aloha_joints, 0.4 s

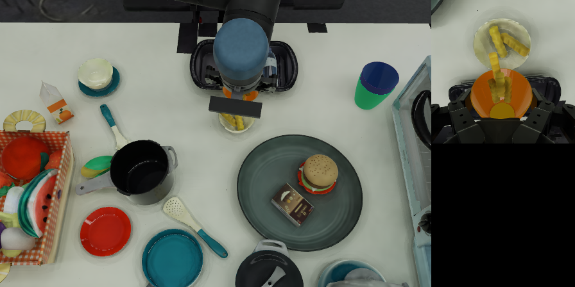R joints -196 -71 110 -103 -93 -6, 438 -3 91, -44 7 -89, -17 -99 1, 73. Camera 924 -56 743, -47 0 -88, 0 100 0
[-3.425, -1.235, 1.925, -1.794, -1.627, -0.102, 0.86]

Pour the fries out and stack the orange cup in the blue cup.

[-3.410, -1.018, 1.632, -1.390, -1.644, -0.068, 0.39]
